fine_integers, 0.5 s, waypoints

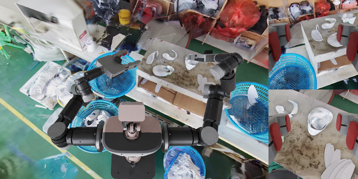R 546 -462 197, 66 0 -75, 0 -100 0, 106. L 515 8 226, 69 -60 -41, -69 -72 -11, 106. Camera -165 -9 1028, 47 0 -88, 0 -100 0
54565,-46179,19661,29346,48,11136,10600,51470,819,22623,21937,-9717,14887,10600

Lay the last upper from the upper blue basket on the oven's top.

54605,-46172,19917,29316,73,11216,10600,51653,4916,24298,22204,-8866,15665,10567
